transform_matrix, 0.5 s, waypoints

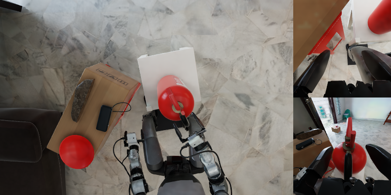R 307 -79 851, 89 35 -30, 37 -93 1, 78. L 175 187 528, 51 -1 -86, -5 -100 -1, 78. Camera 625 -11 1757, -21 7 -97, -19 -98 -3
right matrix: 0.277 0.368 0.887 0.307 0.118 -0.930 0.349 -0.079 0.954 0.008 -0.301 0.851; gripper: 0.078
left matrix: 0.856 -0.053 0.514 0.175 -0.053 -0.998 -0.015 0.187 0.514 -0.015 -0.858 0.528; gripper: 0.078

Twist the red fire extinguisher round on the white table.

right matrix: 0.275 0.370 0.887 0.311 0.115 -0.929 0.352 -0.067 0.954 0.006 -0.298 0.851
